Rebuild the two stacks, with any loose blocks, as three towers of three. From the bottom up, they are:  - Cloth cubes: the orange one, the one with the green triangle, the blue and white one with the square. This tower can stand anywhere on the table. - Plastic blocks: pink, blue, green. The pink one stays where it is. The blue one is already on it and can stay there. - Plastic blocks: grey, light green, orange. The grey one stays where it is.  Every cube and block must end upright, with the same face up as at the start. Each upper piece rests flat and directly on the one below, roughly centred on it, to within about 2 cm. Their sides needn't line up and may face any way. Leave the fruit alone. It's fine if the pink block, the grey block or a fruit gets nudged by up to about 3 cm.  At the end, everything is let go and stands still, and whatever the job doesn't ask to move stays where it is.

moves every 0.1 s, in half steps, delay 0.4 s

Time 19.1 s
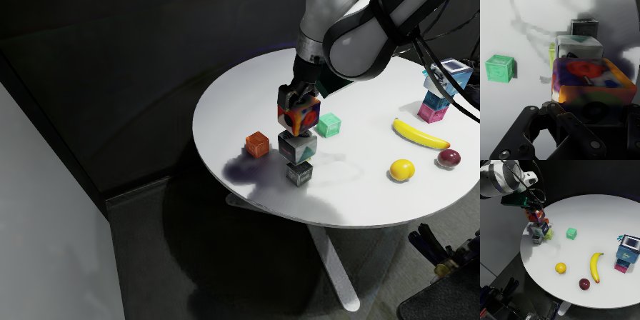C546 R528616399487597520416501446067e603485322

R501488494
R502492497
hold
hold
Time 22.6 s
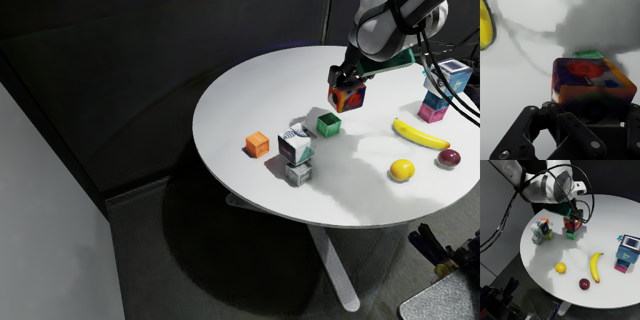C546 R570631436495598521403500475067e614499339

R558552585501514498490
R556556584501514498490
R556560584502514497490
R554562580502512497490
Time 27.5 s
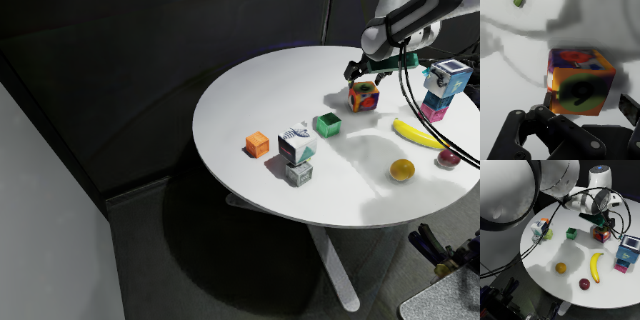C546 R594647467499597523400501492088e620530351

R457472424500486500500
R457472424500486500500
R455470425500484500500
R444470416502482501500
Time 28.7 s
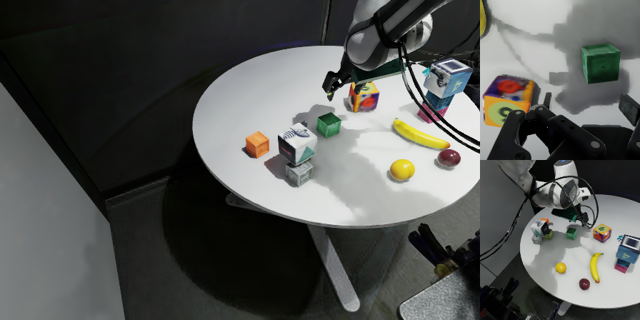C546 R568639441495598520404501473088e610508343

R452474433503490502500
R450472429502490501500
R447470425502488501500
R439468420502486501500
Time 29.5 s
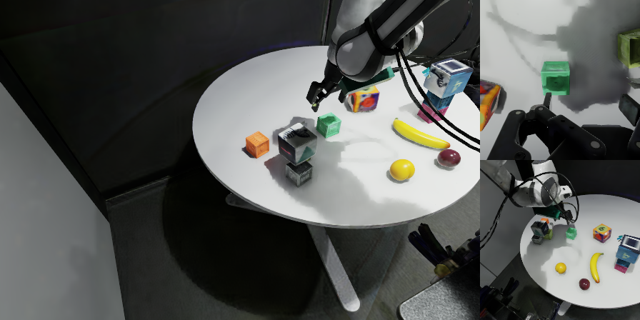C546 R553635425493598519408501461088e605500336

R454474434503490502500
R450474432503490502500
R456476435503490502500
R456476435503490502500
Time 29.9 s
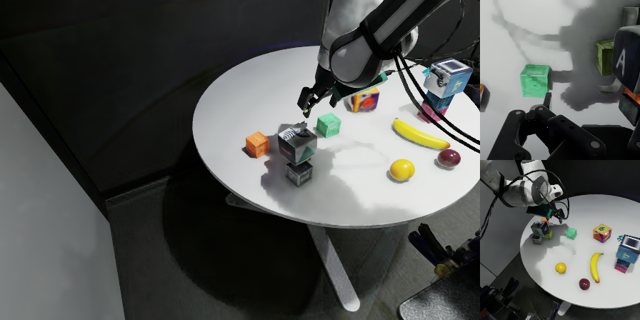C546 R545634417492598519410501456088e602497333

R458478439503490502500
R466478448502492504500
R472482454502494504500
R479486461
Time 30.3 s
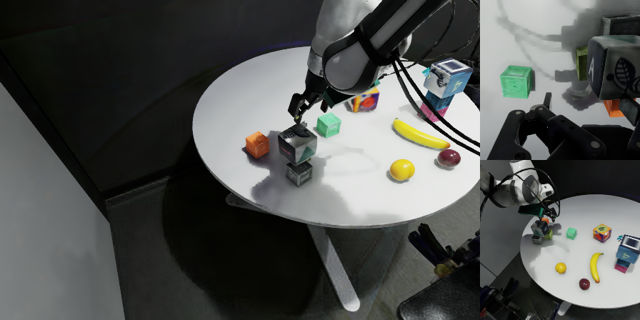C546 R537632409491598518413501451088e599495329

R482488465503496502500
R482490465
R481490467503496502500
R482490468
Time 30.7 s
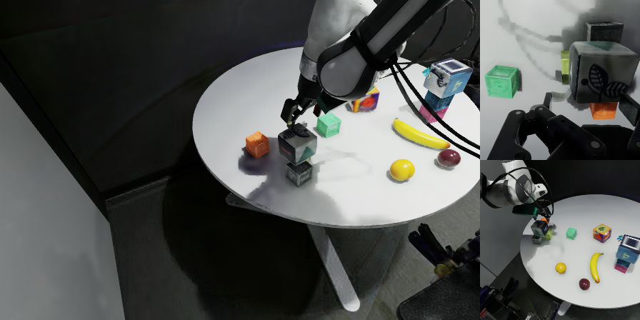C546 R532631404490598518415501448088e597494327

R483490471503496502500
R486490473
R490488478
R494488482
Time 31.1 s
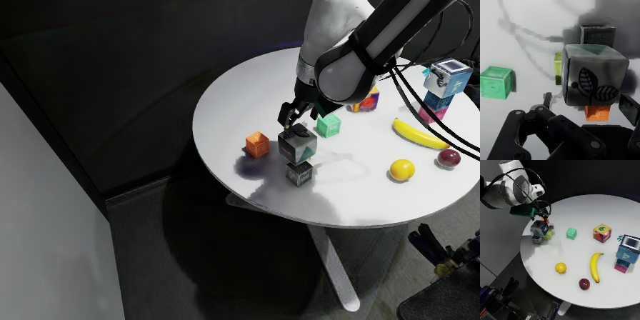C546 R530632401490598518416501446088e596494326

R496488483
R498488485
R498488485
R498488485
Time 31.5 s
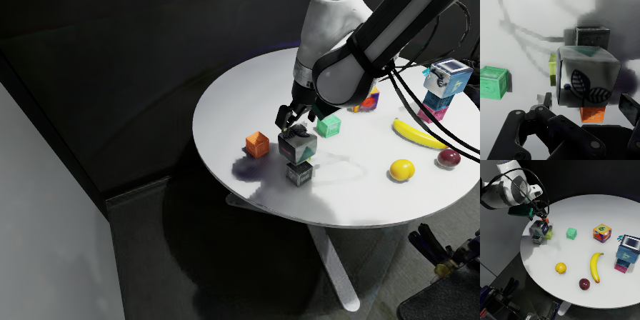C546 R528632399490598517416501445088e596494326

R498490487
R498492492
R499496497
hold
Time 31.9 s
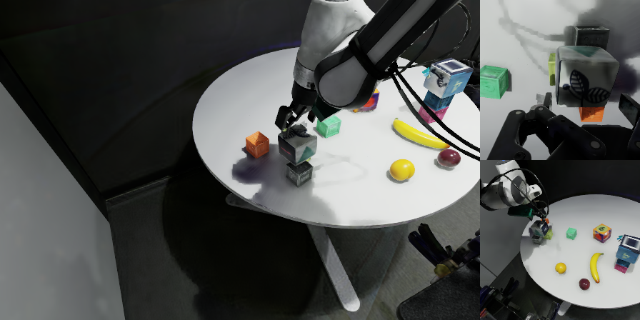C546 R528632399489598519416501445088e596493325

hold
R501504503
R501504503
R501502503
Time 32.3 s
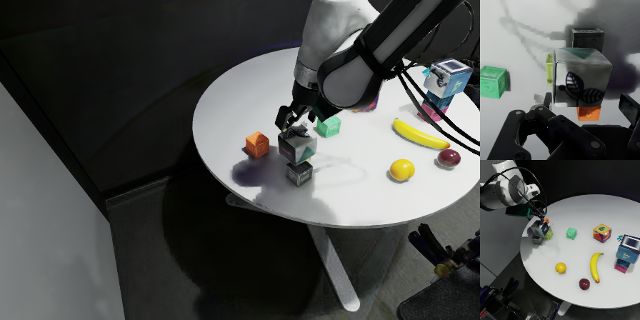C546 R528630397489598519417501445088e596492325

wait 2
R497502501
R497502501
R497502501
hold
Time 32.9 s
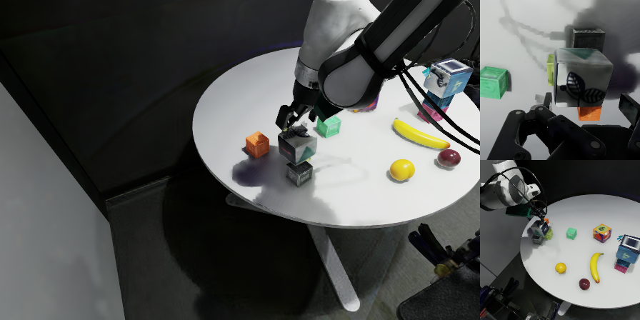C546 R528630397489598519416501445088e597492325

R499504502
R499502502
R497508508
R496516514
R496534514
R493550515
R493564515
R493572515
R496566514
R498558515
R497538517
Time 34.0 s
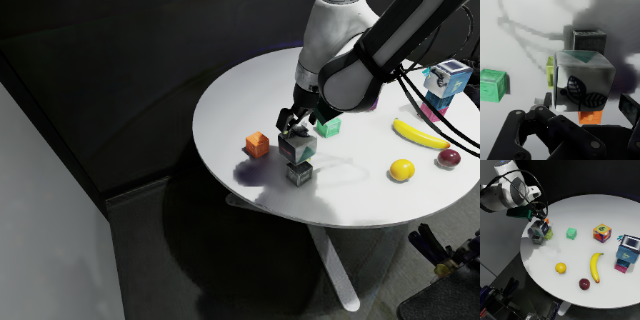C546 R529633397489598518416501445088e596494326

R497522517
R496512518
R496506518
R497504517503502499460
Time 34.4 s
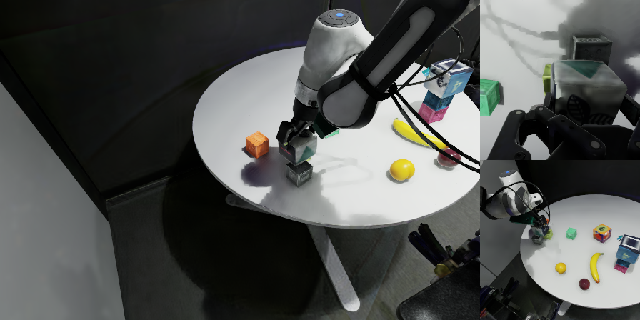C546 R529642396488598517417500445088e594499329

R498506515503502499460
R497506512503502499460
R497506508501502498460
R498506503501502498460
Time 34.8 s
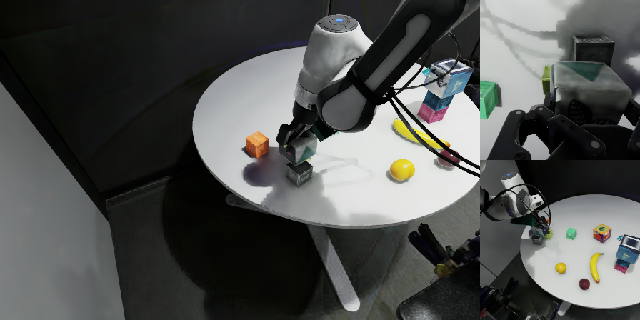C546 R528644396488598517417499445086e594501329

R499506502501502498460
R500506500500502500460
R500506500
R500506500
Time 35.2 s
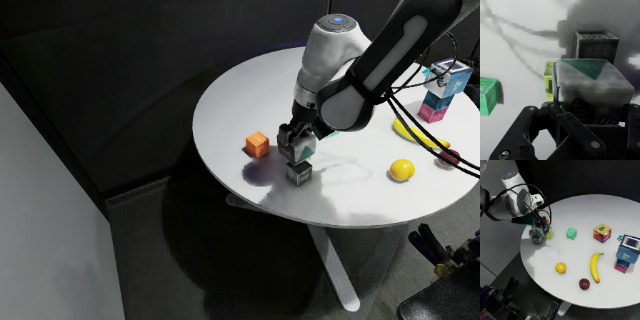C546 R528644398488598519416500445068e593501329

R501506498
R501506498
R504490498
R506476494
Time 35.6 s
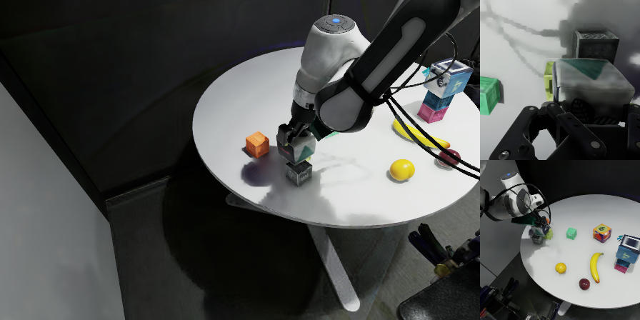C546 R528644398489597519416501446068e593501329

R506450494
R506426494
R507428493
R510438487
R513452482
R516464477494500499490
R517470476494500499490
R516470474494500499490
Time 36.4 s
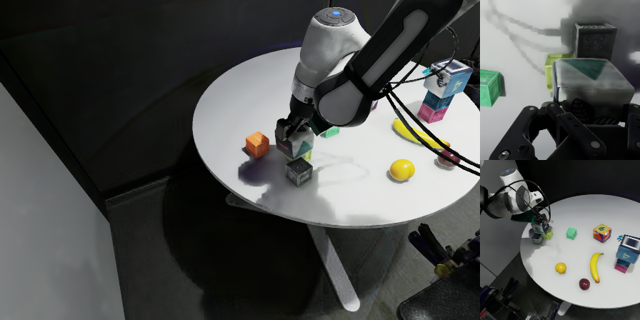C546 R527640400488597521416501446068e593500328

R512470477
R509474482
R506480487
R503490495
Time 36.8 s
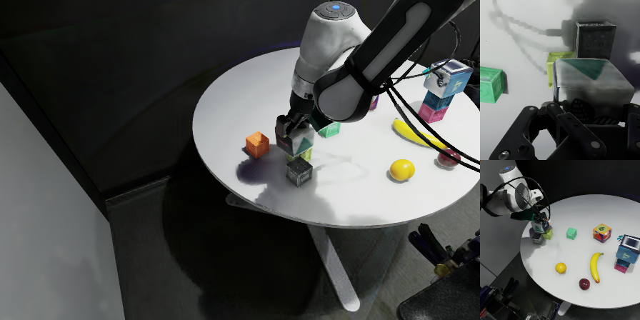C546 R527638400488597520416501446068e594498327

hold
R499506502
R497508505
R497508505
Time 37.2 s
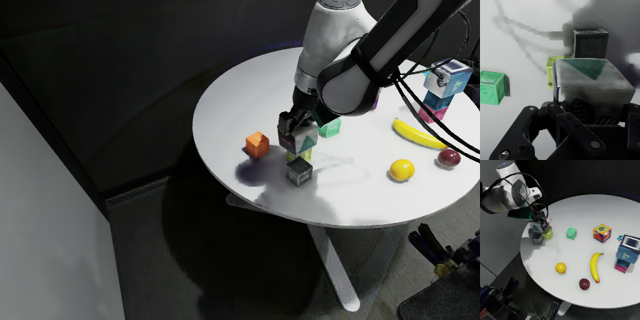C546 R529634398489598519415500447068e596495326

R496506507
R494506506
R494506506
R494506506
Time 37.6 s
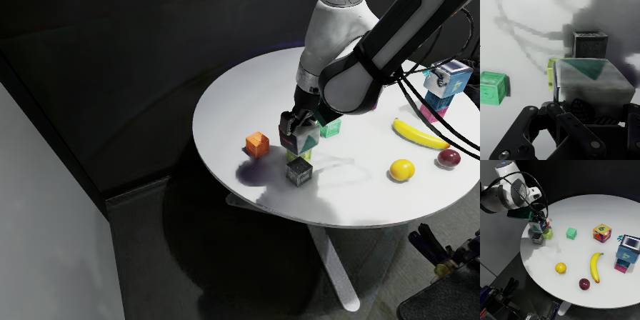C546 R529633397489598518416500446068e596494326

R494506506
R494506506
R493504507
R494502506
R495502504
hold
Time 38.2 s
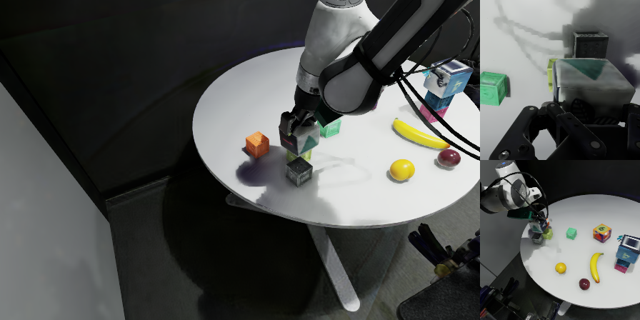C546 R529634397489598518416500446068e596494326

hold
hold
hold
R521496520
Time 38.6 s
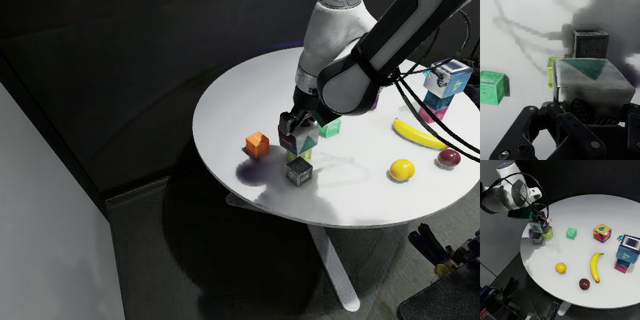C546 R529634398489598518416500446068e596495326

R543496541500504500490
R545496542
R556494554500506500490
R560494558500506500490
R564494563500508500490
R547498546
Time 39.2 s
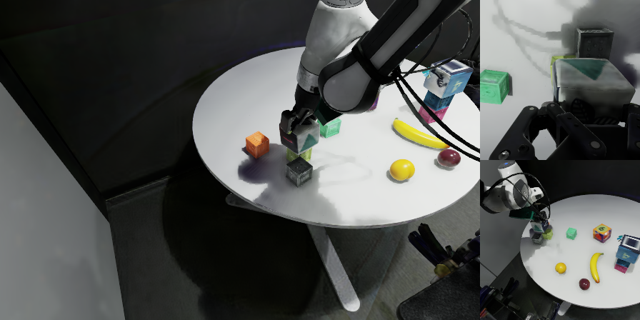C546 R531634400489598519415500447068e597495327

R549498547
R550498548498506499490
R560498556497506498490
R546498543497506498490
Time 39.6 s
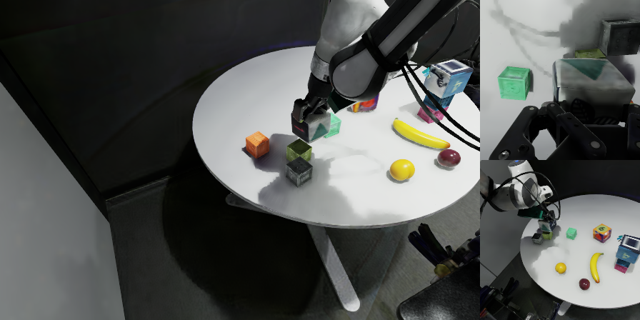C546 R540633409489597520413501450068e601495330

R550498545497506498490
R552498549496506500490
R560496556496506500490
R546498543496504500490
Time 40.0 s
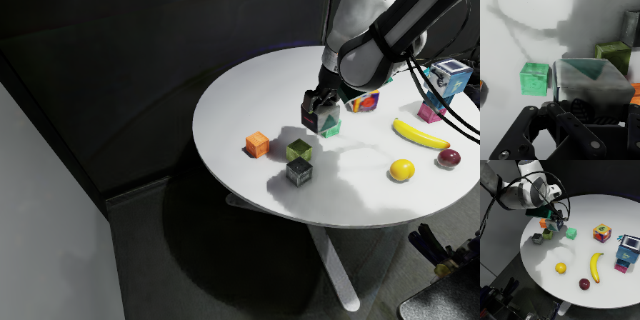C546 R548633417490597521412501453068e605496333

R550498545496504500490
R550498548496506500490
R558498555494506499490
R545498542497504498490
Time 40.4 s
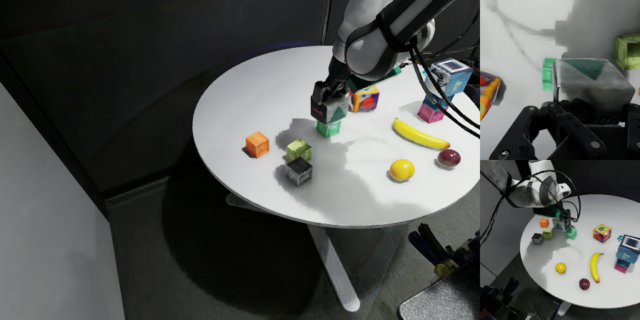C546 R556632425490597522410501456068e608497336

R549498547497504498490
R549498549496506500490
R559498557496506500490
R545498544496506500490
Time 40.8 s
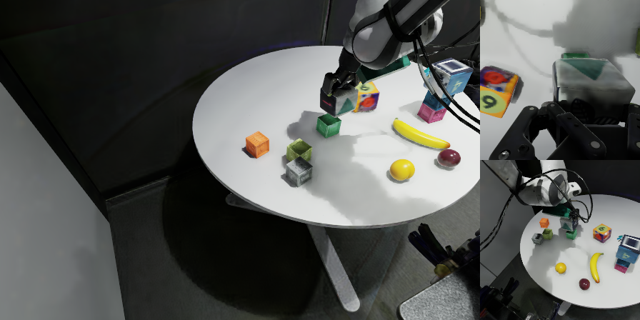C546 R564631433491597522409501459068e612499338

R548500548496506500490
R548500551496506500490
R555500560496506500490
R544500546
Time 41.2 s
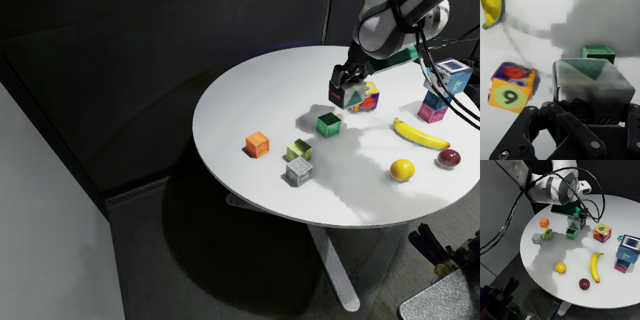C546 R572631441492597522408501462068e616501341

R548502551496504500490
R550504552496506500490
R553504559496506500490
R543504548497504501490
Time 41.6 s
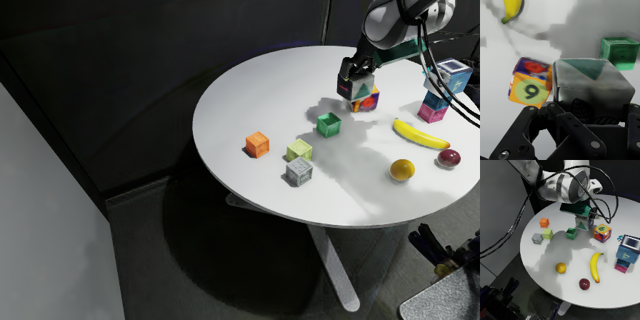C546 R580630449493597522406501465068e619504343

R540510546
R534514540
R530514535
R525514532496502500490
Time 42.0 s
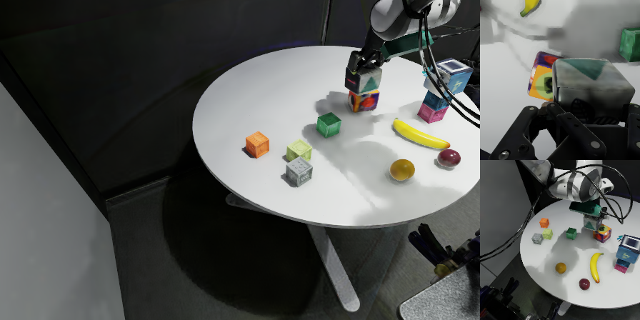C546 R588630456494597522405501468068e622508346

R521512527
R515508521
R509510515
R506514509
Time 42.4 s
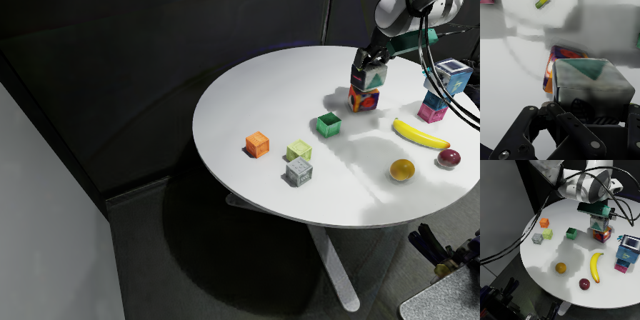C546 R594631462494597523405501469068e624512348

R504518505
R504520505
R505518503
R503512502
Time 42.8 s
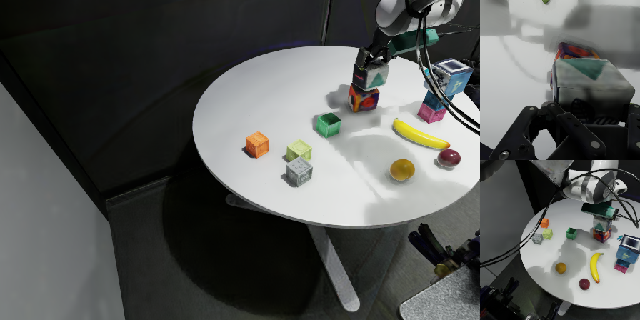C546 R597633465494597522405501470068e625516349

R503506502
hold
hold
hold
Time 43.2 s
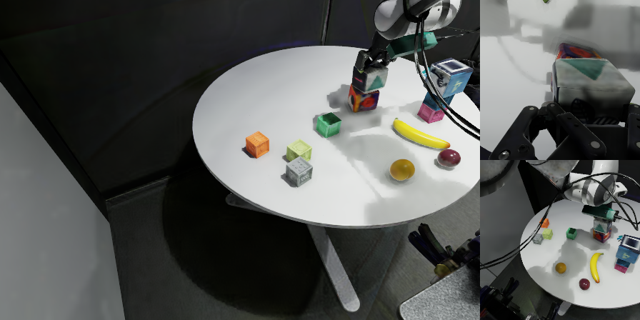C546 R597636465494597522405501470068e625518350

hold
hold
hold
hold
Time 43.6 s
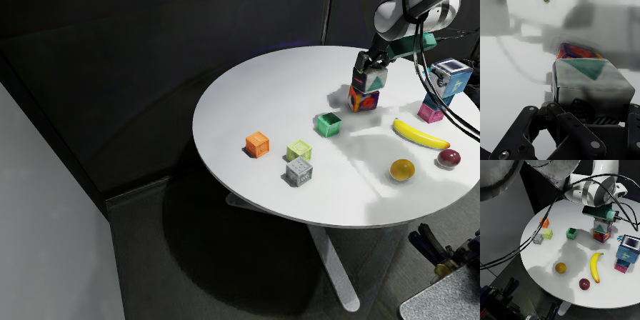C546 R597636466494597522405501470068e625519350

hold
hold
hold
hold
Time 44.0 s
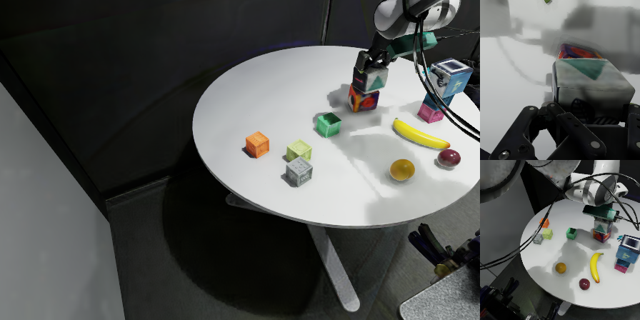C546 R597636466494598521405501469068e625520350

R500498500500500500521
R500498500500500500521
R500498500500500500521
R500498500500500500514
R502474497
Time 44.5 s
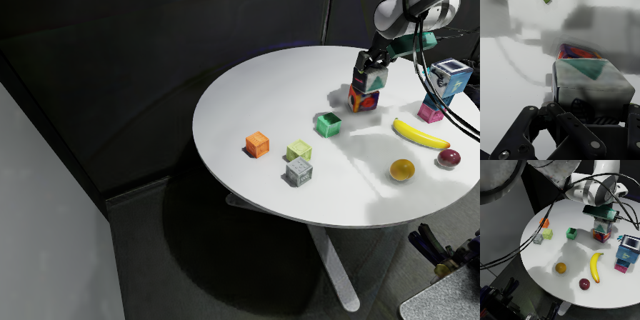C546 R597636466494598521405501469068e625520350

R501452494
R515428488
R526410481
R553414467
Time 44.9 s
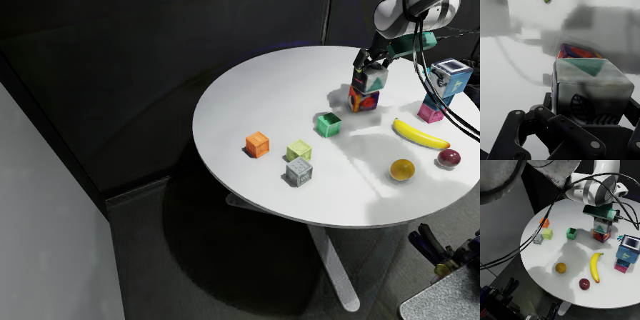C546 R597636466494598521405501469088e625519350

R574426452
R585442442
R592456435
R590464434
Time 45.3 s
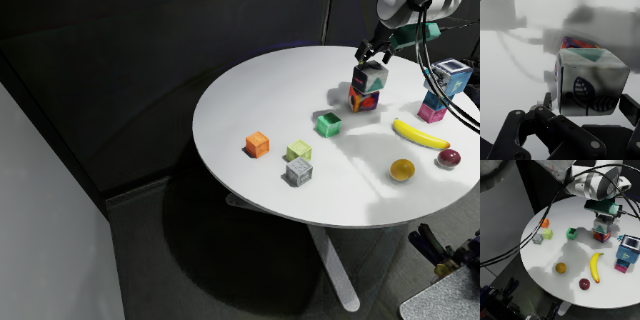C546 R599629468494597522405501469088e627516350

R588468434
R588470437
R588470437
R587472439
